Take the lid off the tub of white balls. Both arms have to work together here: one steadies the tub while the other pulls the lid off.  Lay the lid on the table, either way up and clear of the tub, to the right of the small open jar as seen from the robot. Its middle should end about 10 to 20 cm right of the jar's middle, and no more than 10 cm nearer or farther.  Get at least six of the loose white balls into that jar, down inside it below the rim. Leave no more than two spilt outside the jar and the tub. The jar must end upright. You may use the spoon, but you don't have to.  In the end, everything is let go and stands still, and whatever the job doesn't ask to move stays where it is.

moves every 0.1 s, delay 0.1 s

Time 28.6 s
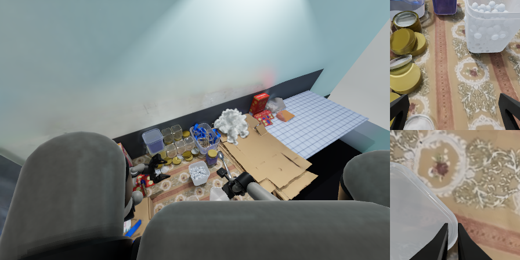C546 R543700325485597519580500560009e579605255 L461680348581553526531500405089e450596279

R500501503
R501501502
R501501502
R501502502
R500501502
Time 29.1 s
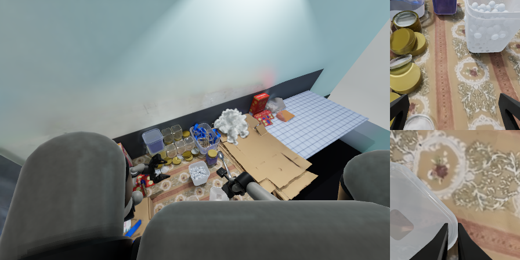C546 R543700326485597519580500560009e579605255 L461680348581553526531500405089e450596279

hold
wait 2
R500501500500500500514
R500501499500500500511
R500501500500500500510
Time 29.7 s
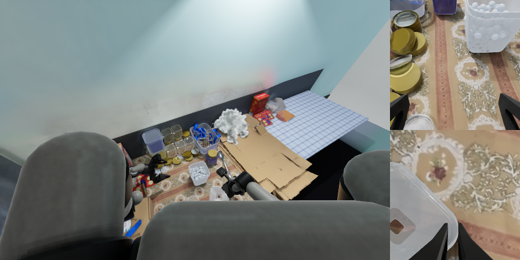C546 R543700326486597520580499560019e578605255 L461680348581553526531500405089e450596279

hold
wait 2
R500488500
R500474500
R500457500
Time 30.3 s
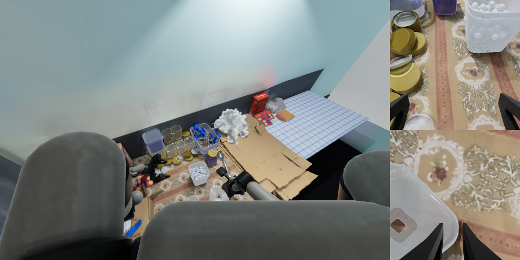C546 R542697327485597520580500560019e579604255 L461680348581553526531500405089e450596279

R502450496
R497450499500501500525
R490454501500502500525
R479469507501503501515
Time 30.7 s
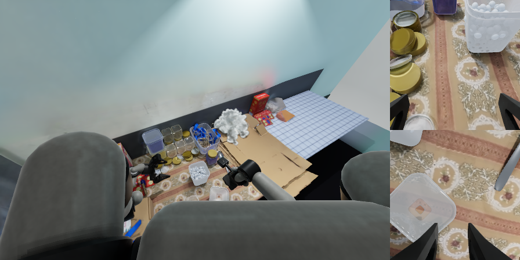C546 R541677328485597521580499560036e584603253 L461680348581553526531500405089e450596279

R471482512501503502500
R468489514502503503500
R468493515502503502500
R468497518503504501500
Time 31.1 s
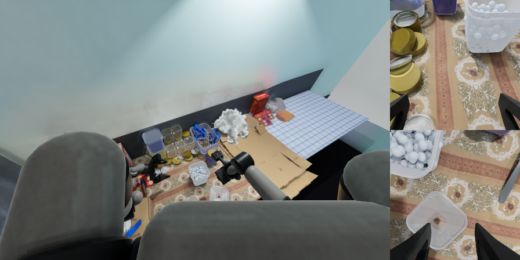C546 R531670333484596524583500556043e577605255 L461680348581553526531500405089e450596279

R464499518503504502500
R476498512502503502500
R477498512502503501500
R474500514503503501500
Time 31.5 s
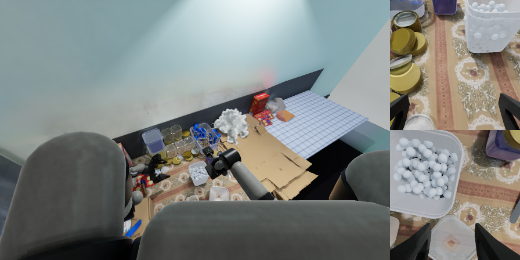C546 R521669338483595527586500551043e565607259 L461680348581553526531500405089e450596279

R463499517503504502500
R475498511502502502500
R477499510502502502500
R479501511502502501500
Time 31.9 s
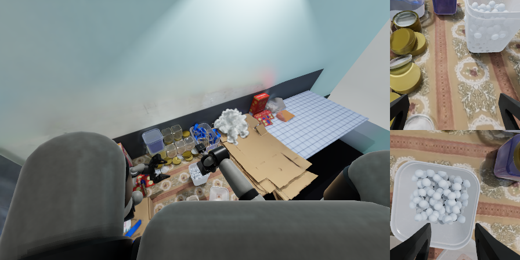C546 R510669344483593531588500548043e556608262 L461680348581553526531500405089e450596279

R475500512502503501500
R481498510502502501500
R485501507501502501500
R490505506e483500499
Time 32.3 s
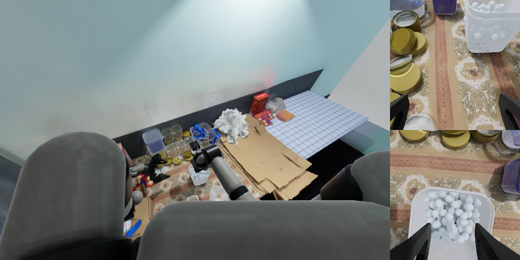C546 R503669348483592534589500545043e549607264 L461680348581553526531500405089e450596279

R492505505501501500500e483500498
R489504502
R490506499500501501500
R495505500
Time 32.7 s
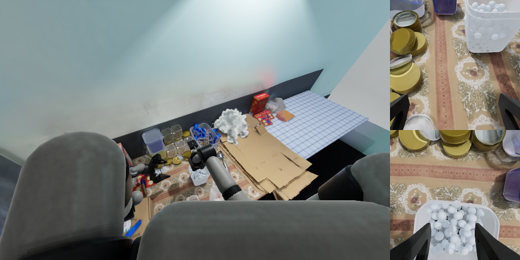C546 R500670350483592536590499544043e544607265 L461680348581553526531500405089e450596279

R498505499
R501508499
R501509498
R500506498
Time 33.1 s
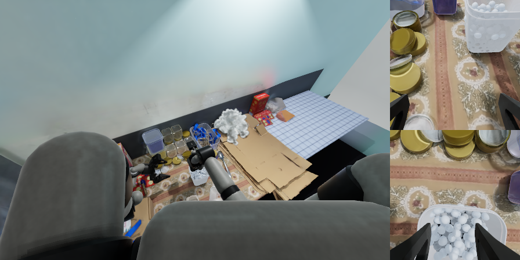C546 R499672350483592536590500543043e543606265 L461680348581553526531500405089e450596279

R500502499
hold
R501502499
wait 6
R501511500
R501521500
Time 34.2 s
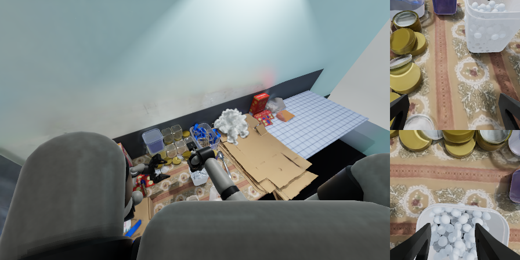C546 R499673350483592536590500543043e543606265 L461680348581553526531500405089e450596279

R501526499
R499521501
R498513503
R498507504
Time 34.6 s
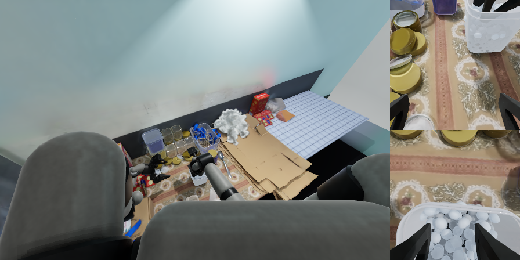C546 R500683349484592536590499543043e542606266 L461680348581553526531500405089e450596279

R498504504
R498503502
R498500503500499501495e495500499
R499500502500499501495e495501498
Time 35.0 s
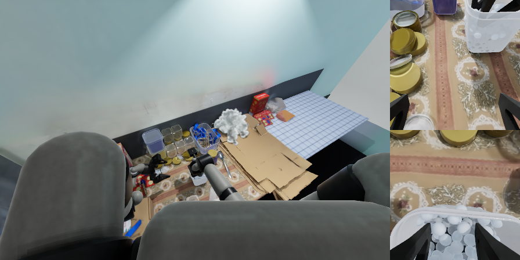C546 R500685350484592536590498543043e541606267 L461680348581553526531500405089e450596279

R497500500499500501495
R497501498499500501495
R497500500500500501495
R499500500500500501495
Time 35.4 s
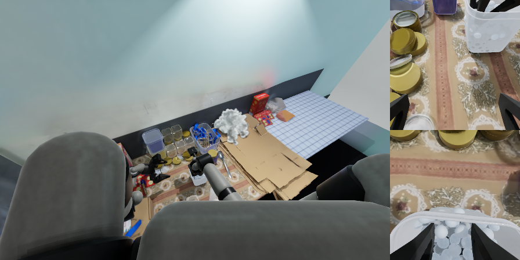C546 R500685351484592536590499543035e540606266 L461680348581553526531500405089e450596279

R499501499499500501495
R499501499499500500495
R500501500500500500495
R500500501500500500495
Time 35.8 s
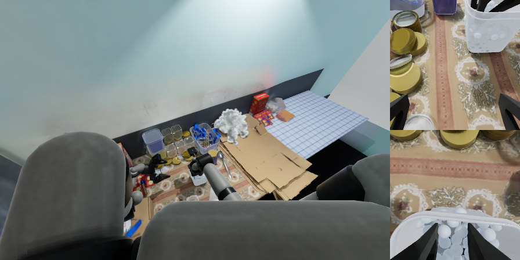C546 R499685350483592536590499543027e540606266 L461680348581553526531500405089e450596279

R500501500500500500495
R500501500500500500495
R500500500500500500495
R500501500500500500495
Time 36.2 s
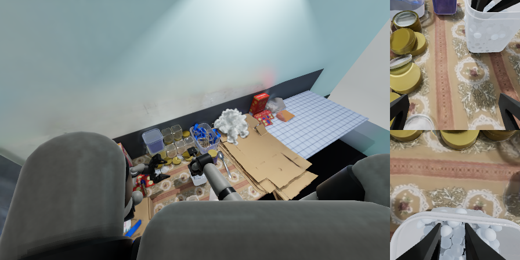C546 R499685350483592536590499543023e540606266 L461680348581553526531500405089e450596279

R500501500500500500495
R500501500500500500509e503501502 Le500501500
R500486500
R501472501
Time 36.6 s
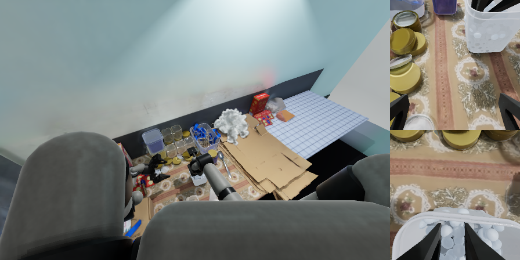C546 R499684350483592535590501543023e540606266 L461680348581553526531500405089e450596279

R501464499
R500466492500498500500
R500482475498494499500
R500496463498491498500
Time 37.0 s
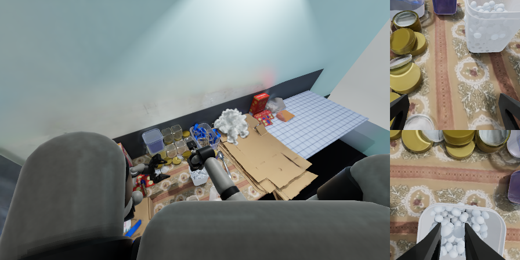C546 R499670349482591536590500545023e543607263 L461680348581553526531500405089e450596279

R500504462497492498500
R500506461496492498500
R500503462497491499500
R498502459497490499500
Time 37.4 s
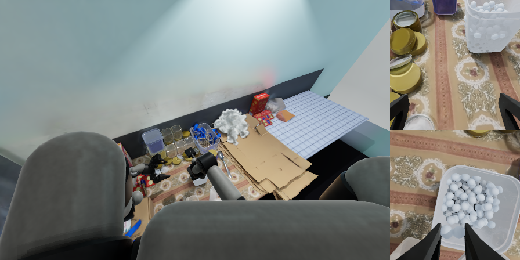C546 R499669336481593532584498554023e550609257 L461680348581553526531500405089e450596279

R501505470497493499500
R500505471498493499500
R499502467498492499500
R498502458497490498500
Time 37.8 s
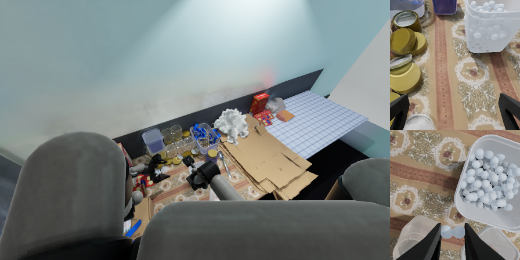C546 R498669325479594528578499563023e556610252 L461680348581553526531500405089e450596279

R500504471497493498500
R500504475498494499500
R500502476499494499500
R499502473498493499500
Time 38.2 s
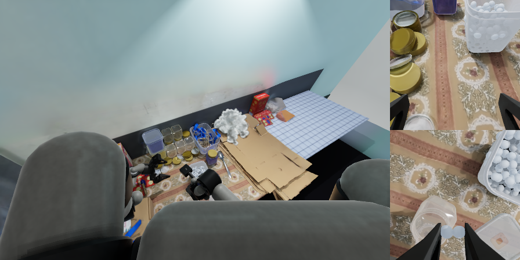C546 R497669314478595524572499570023e561609248 L461680348581553526531500405089e450596279

R501503479498496499500
R500507488499497499500
R498511491
R498512492
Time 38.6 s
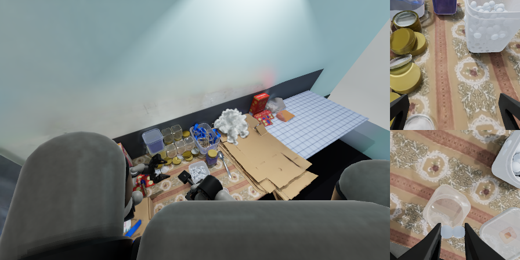C546 R497670308478595521568499573023e563609246 L461680348581553526531500405089e450596279

R498510494499498500500
R498508495
R498508497
R497508499
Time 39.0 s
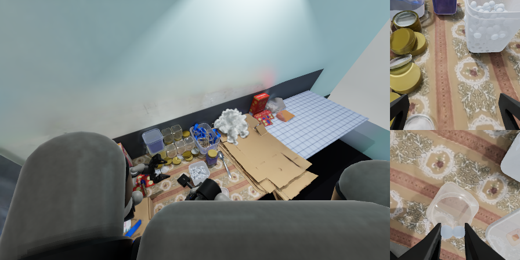C546 R496674306478596520567500574023e563609246 L461680348581553526531500405089e450596279

R497509500
R498505501
R498501501
R499500502
